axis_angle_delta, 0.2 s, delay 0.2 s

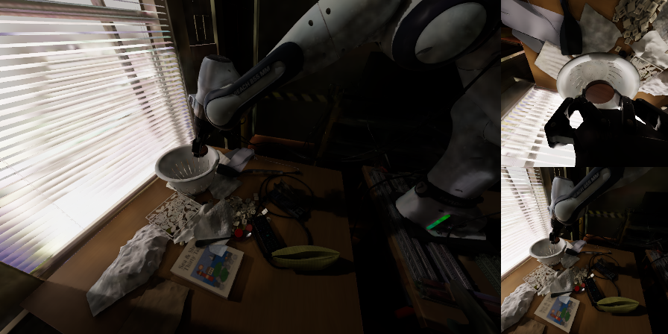R 820 -9 215, 37 -1 -93, -14 99 -6, 64. Camera 476 481 596, 20 -74 -64, -97 -26 1

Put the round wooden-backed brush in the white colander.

position: 2.4 0.4 -8.1; rotation: -0.04 -0.93 0.37 1.6; gripper: 2.4
